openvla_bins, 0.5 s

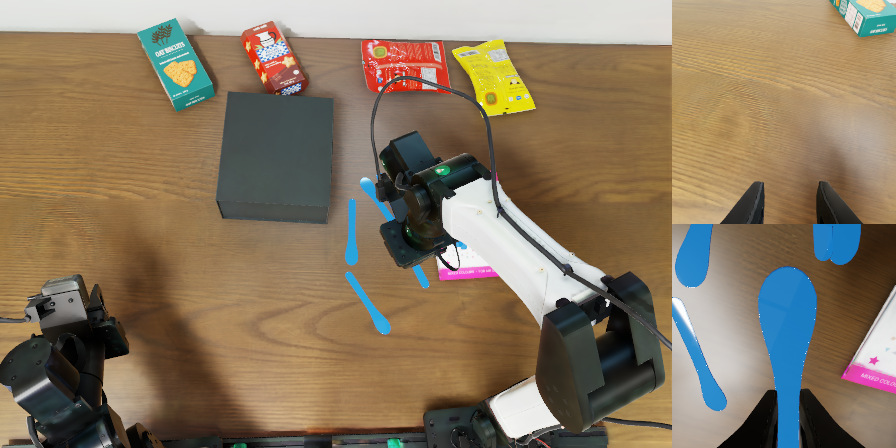R 116 42 880, -6 35 94, 90 -38 20, 11. L -340 98 775, -23 -66 72, 97 -20 13, 25. Camera 924, 7 -34 -94

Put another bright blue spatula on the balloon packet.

174 102 144 126 134 143 0 128 128 128 128 128 128 72
